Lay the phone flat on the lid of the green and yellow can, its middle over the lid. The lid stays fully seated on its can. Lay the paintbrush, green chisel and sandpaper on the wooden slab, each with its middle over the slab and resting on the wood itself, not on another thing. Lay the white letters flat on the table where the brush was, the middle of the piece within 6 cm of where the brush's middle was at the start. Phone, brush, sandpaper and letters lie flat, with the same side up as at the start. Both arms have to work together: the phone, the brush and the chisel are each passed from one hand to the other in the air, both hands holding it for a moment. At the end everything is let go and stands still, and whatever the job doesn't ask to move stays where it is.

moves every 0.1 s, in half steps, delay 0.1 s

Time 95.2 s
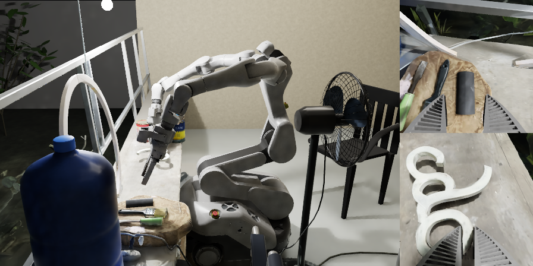C520 R426707764492588453402500518018e513604817 L439675586460592494486500599065e542556609

R494518526
R504518517
R502516507
R497514503
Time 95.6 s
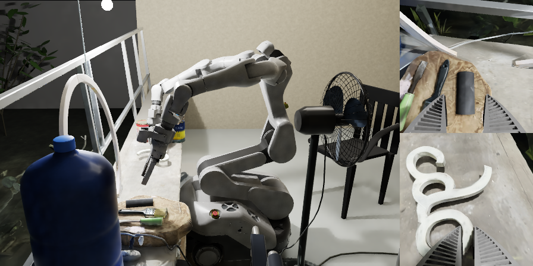C520 R425710769491588454402500518018e514608815 L439675586460592494486500599065e542556609

R499516504
R499512502
R500510500
R500510500
